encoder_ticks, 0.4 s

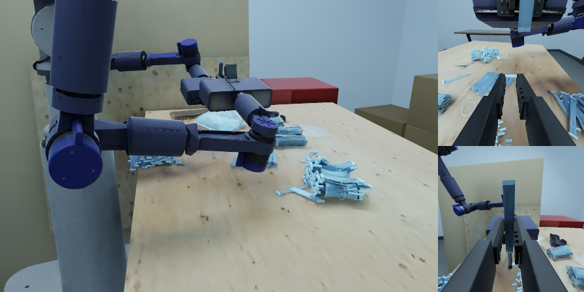R joints -102 94 89 -91 96 85 -101, 363 -31 208, 9 98 17, 100 -9 -1, 9. L joints 70 88 -56 -78 -84 63 77, 375 12 124, -6 -96 -26, -100 7 0, 12. Camera -4 -915 365, 36 87 -33, 93 -38 0
893,3117,3056,1012,3143,3020,902,9,2842,3050,1411,1156,1097,2770,2924,12

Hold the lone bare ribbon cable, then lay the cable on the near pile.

893,3117,3056,1012,3143,3020,902,3,2843,3058,1400,1165,1072,2780,2942,8
